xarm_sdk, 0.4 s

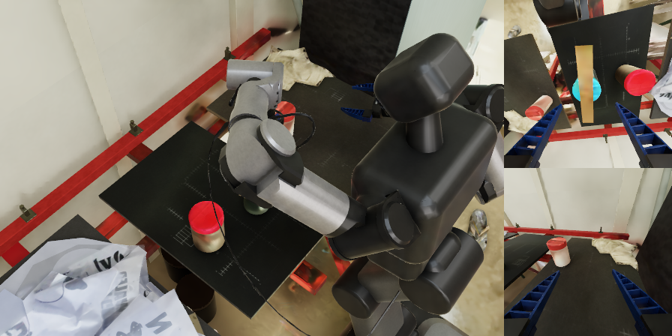R 337 -326 129, 93 24 -26, 24 -97 -2, 102. L 368 109 250, 0 -1 -100, 14 99 -1, 102. Camera -157 756 1295, 38 -46 -80, -77 -64 0
right.set_servo_cartesian([337.4, -325.6, 128.8, -176.1, -74.8, 10.4])
right.set_gripper_position(850)
left.set_servo_cartesian([367.9, 108.8, 249.9, -179.6, 0.3, 171.9])
left.set_gripper_position(850)

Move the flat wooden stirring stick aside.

left.set_servo_cartesian([366.6, 105.8, 247.0, -179.9, -0.1, 170.9])
